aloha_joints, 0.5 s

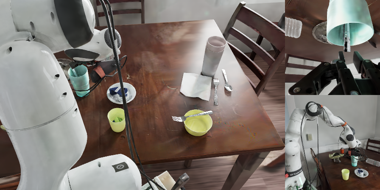R joints -7 24 -17 -119 97 146 -121, 642 -219 185, 69 21 -69, -29 96 0, 23. Camera -212 -9 876, 57 -37 -73, -54 -84 1
[-0.131, 0.414, -0.296, -2.069, 1.686, 2.548, -2.118, 0.26]

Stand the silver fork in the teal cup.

[-0.108, 0.273, -0.342, -2.209, 1.491, 2.718, -1.797, 0.26]
